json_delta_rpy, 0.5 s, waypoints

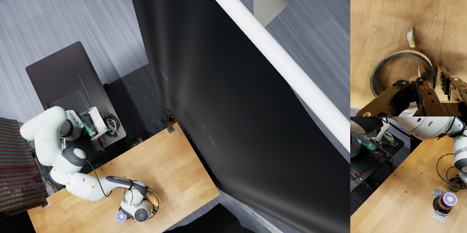R 689 279 13, 0 1 -100, 94 33 0, 23. Camera 535 555 1539, -19 10 -98, 46 89 0

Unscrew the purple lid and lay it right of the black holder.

{"arm": {"position": {"x": 1.6, "y": -3.2, "z": 6.4}, "rotation": {"roll": -0.1, "pitch": -0.1, "yaw": -0.1}, "grip": 0.29}}
